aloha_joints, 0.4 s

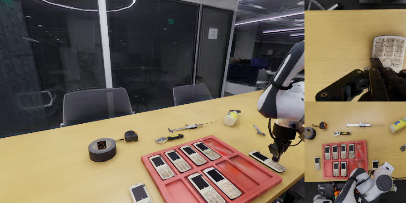R joints -12 12 -24 -152 15 163 -51, 324 -265 29, -2 0 -100, -1 100 0, 0. Camera 67 458 473, 86 -40 -31, -42 -91 0
[-0.204, 0.206, -0.426, -2.648, 0.260, 2.853, -0.886, 0.00]

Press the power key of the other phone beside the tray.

[-0.206, 0.188, -0.422, -2.656, 0.268, 2.849, -0.889, 0.00]
